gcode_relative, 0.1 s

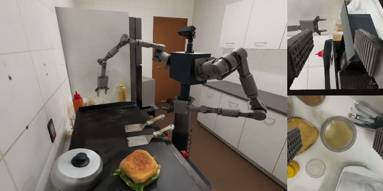R 605 -454 183, 13 -23 -97, -88 -48 -1, 78. L 156 -7 192, 60 -79 -11, -7 9 -99, 49. Camera 660 927 657, -32 -88 -34, -94 34 0

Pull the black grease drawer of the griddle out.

M2
